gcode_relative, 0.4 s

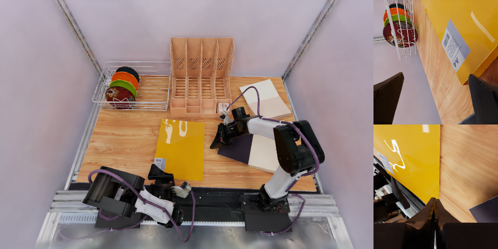R 251 -96 51, 1 74 -68, -4 -68 -74, 0. L 111 157 68, 94 1 -34, -33 -8 -94, 83. Camera -108 14 855, 51 2 -86, 1 -100 -1

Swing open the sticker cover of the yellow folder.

T2 G91 G1 X4.9 Y-0.4 Z-2.0 A0.5 B-0.2 C2.7 S83.3
